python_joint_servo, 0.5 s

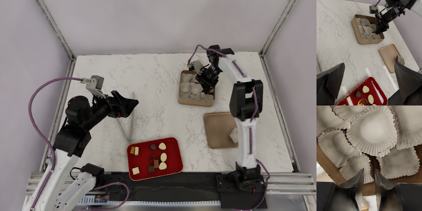R joints 9 136 121 -69 -16 -46, 450 -201 53, 4 31 -95, 84 -53 -14, 18. L joints -18 41 47 -18 18 -28, 243 154 303, 79 -58 -20, -41 -74 53, 87. Camera -160 11 969, 49 3 -87, 1 -100 -3
right.servo_j([0.164, 2.373, 2.105, -1.212, -0.283, -0.800])
right.gripper.move(0.018)
left.servo_j([-0.316, 0.724, 0.815, -0.306, 0.307, -0.488])
left.gripper.move(0.087)

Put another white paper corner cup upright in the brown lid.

right.servo_j([0.154, 2.397, 2.106, -1.216, -0.320, -0.815])
right.gripper.move(0.019)
